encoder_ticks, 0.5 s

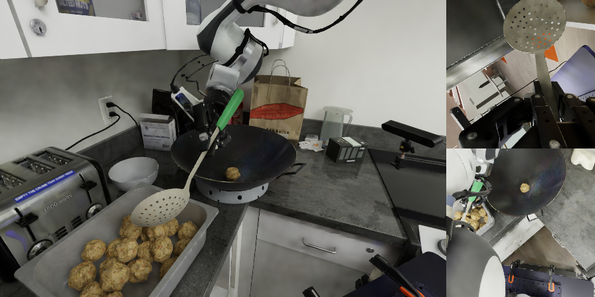R joints -12 31 20 -97 31 74 155, 435 209 276, -75 52 -41, 2 -60 -80, 17. Camera 47 362 492, 80 -39 -46, -44 -90 1
1916,2400,2271,946,2402,2894,3813,17

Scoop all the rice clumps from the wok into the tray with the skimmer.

1900,2368,2264,911,2409,2918,3794,0
